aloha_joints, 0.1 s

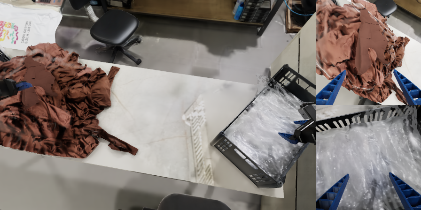R joints -75 -90 71 -63 -126 67 -145, 478 -436 155, 36 32 -88, 67 -74 0, 84. L joints -53 112 -38 -67 -69 -73 -101, 395 605 308, 51 12 -85, 47 -87 15, 100. Camera 133 47 988, 40 7 -92, 17 -99 0
[-0.918, 1.954, -0.667, -1.168, -1.197, -1.275, -1.764, 0.99, -1.313, -1.566, 1.247, -1.093, -2.201, 1.162, -2.528, 0.84]

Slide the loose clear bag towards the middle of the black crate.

[-0.918, 1.954, -0.667, -1.168, -1.197, -1.275, -1.764, 1.00, -1.303, -1.589, 1.245, -1.138, -2.202, 1.144, -2.514, 0.85]
